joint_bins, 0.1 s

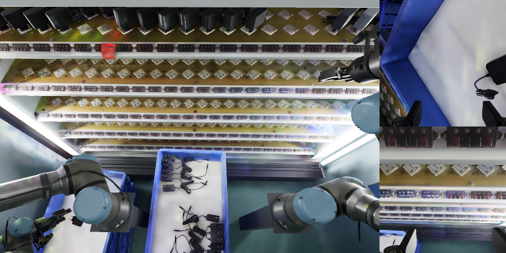R joints -73 -54 -110 -78 84 14, 375 -440 424, 49 2 -87, 2 -100 -1, 88. L joints 31 -148 -120 -38 77 -96, 13 740 -272, 47 -38 -79, -50 62 -60, 72. Camera -98 39 956, 48 1 -88, 0 -100 -1

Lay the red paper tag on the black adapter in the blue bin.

128 128 128 128 128 128 255 122 137 121 129 128 136 211
